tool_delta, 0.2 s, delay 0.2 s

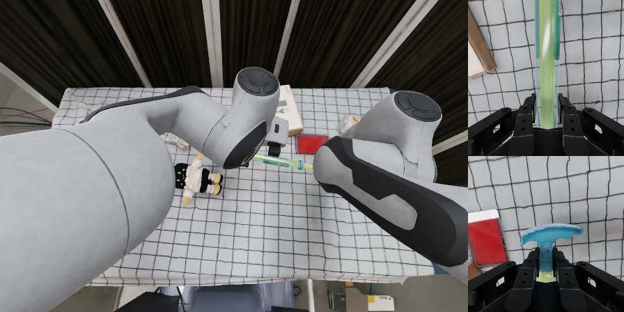R 289 603 194, 0 100 0, -19 0 -98, 15. L 44 603 240, 0 100 0, -19 0 -98, 25. Camera 724, 1 93 36, 100 -1 0

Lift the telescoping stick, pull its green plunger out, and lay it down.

R500497501500500500485 L500499500500500500475
